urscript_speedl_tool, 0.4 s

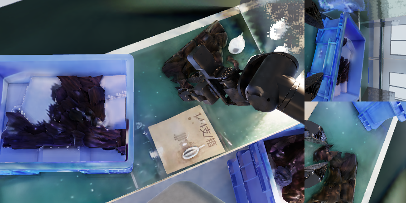R 101 1064 415, -42 83 35, 65 1 76, 40. L -260 911 29, -24 29 93, 96 -3 26, 92. Camera 1101, 0 95 32, 100 0 0

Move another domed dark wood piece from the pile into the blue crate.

speedl(in_tool([0.203, -0.102, -0.152, 0.06, 0.26, -0.10]), a=5) # right
rq_move(185) # right
speedl(in_tool([0.000, 0.000, 0.000, 0.00, 0.00, 0.00]), a=5) # left
rq_move(0) # left
